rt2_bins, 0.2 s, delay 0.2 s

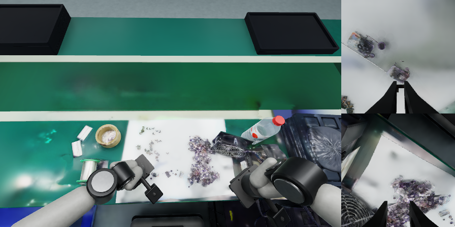R 378 -222 122, 0 0 -100, -55 83 0, 22. L 424 103 33, -1 1 -100, -67 74 1, 7. Camera 377 3 666, 43 -3 -90, -2 -100 2

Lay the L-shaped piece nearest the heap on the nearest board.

0 128 128 128 128 128 128 190 128 128 127 128 128 128 251
